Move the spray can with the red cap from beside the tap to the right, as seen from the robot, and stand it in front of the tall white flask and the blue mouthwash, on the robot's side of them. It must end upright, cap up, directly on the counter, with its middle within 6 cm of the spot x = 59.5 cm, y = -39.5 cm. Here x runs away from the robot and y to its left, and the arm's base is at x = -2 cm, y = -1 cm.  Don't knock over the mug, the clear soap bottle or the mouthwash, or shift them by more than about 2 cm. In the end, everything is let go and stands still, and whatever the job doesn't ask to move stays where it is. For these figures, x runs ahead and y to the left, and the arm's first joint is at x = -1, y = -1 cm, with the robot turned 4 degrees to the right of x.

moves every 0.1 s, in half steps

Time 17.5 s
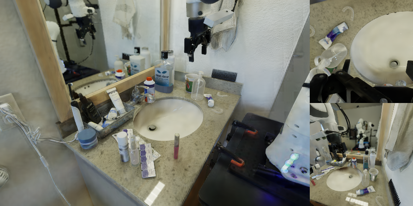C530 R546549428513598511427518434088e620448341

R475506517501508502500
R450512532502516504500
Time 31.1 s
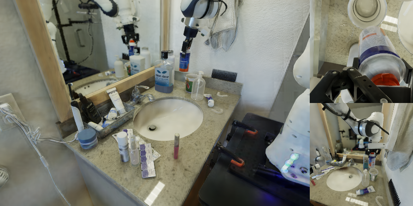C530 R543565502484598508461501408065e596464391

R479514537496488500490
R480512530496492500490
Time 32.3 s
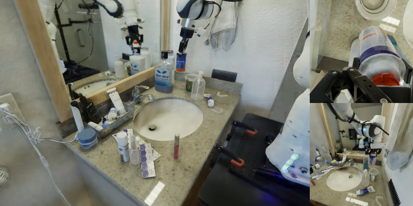C530 R539566508483598506466500406065e594469397

R495504504
R497504503
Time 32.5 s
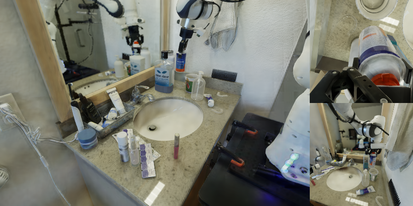C530 R538567508484598505466500406065e594469398

hold
hold
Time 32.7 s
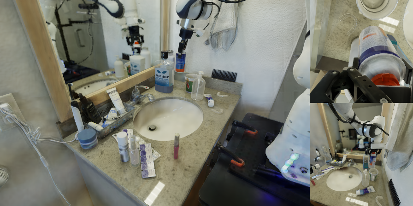C530 R538567508483598505466499406065e594470398

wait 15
R498522496
R494546496
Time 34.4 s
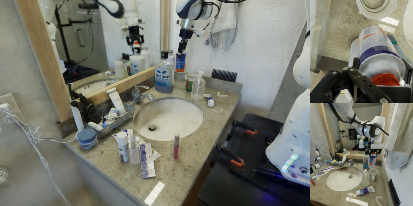C530 R538568508484599505466499406065e593470398

R492574497
R490594502
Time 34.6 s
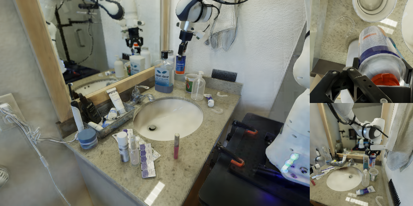C530 R538572506484599504466498406065e593471399

R490608508
R492610512
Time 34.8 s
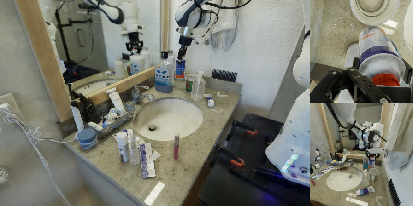C530 R538579506484599503466498406065e592472401

R493584514
R494572516
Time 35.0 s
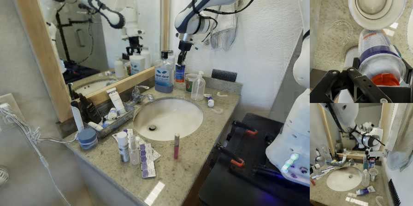C530 R538586506484599503466498406065e592475403

R494560516505502502490
R493552514505502502490
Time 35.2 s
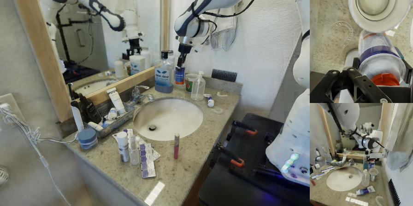C530 R538589506484599504466498406065e591476404

R492550512
R492546512
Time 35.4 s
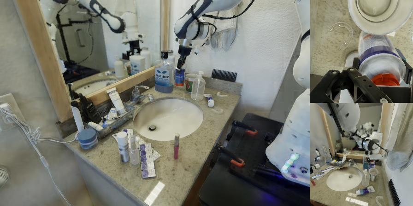C530 R538592506484599504466498406065e591477405

R494540511
R494536511
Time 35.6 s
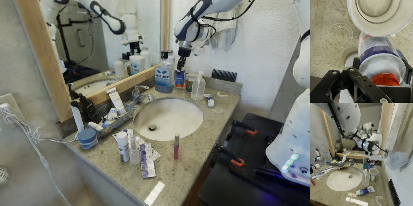C530 R538594506485599504466498406065e591478405

R494528511
R494526511
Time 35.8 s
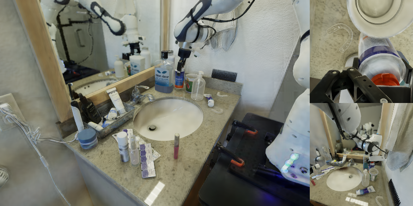C530 R538595506485599504466498406065e590479406

R494528511
R494530511
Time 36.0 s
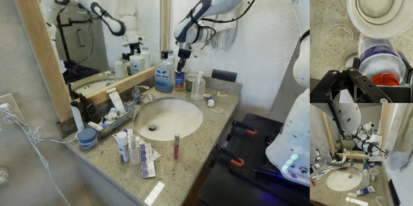C530 R538596506485599504466498406065e590479406

R493530509
R493526509
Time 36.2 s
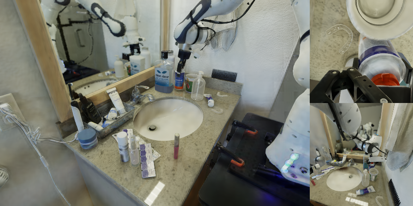C530 R538597506485599504466498406065e590479406

R493520509
R494516511
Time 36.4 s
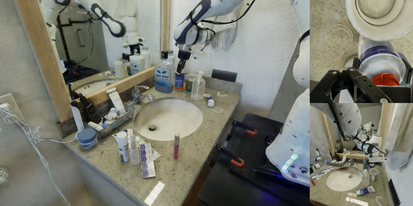C530 R538598506484599504466498406065e590480407

R494512511
R495512509
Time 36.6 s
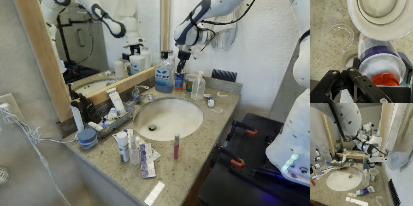C530 R537599507484599505466499406065e590480407

R496510506
R497506503
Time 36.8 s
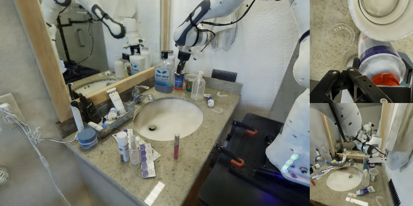C530 R537599508484599506466500406065e590481407

hold
hold
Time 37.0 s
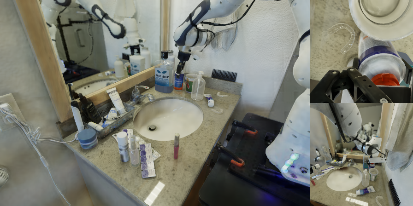C530 R537599508484599506466500406065e590481407

hold
R498502501500500500515
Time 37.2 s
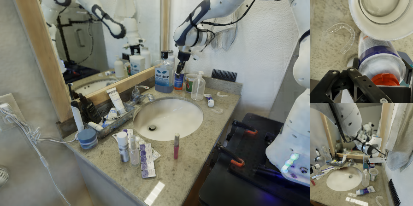C530 R537599508484598506465500406065e590481407

R498504501500500500515
R498502501500500500515
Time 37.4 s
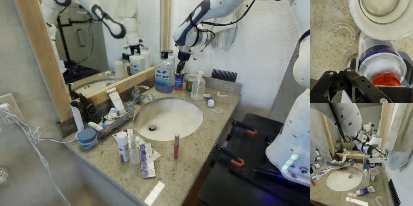C530 R537599508483598506465500406075e590481407

R499502498500500500509
R499480498
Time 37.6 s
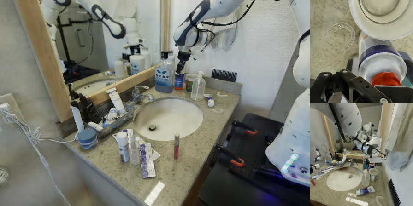C530 R537599508483598506465500406080e590481407

R499458498
R501422497
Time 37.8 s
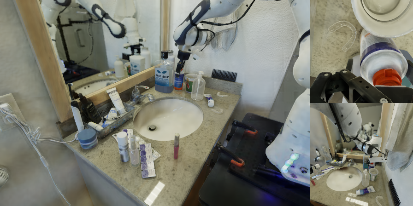C530 R536598509483598507465501406080e590480407

R503390492
R513360479
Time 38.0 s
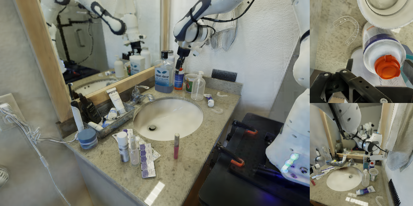C530 R536591510482598508466502406080e591478405

R524340470
R535346464494500496500
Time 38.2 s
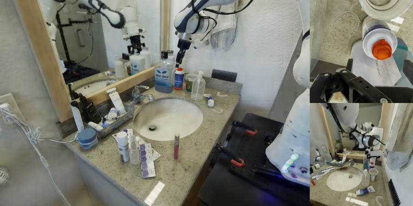C530 R536579510482598508467502406080e592474402

R544358460494502496500
R541406463494502496500
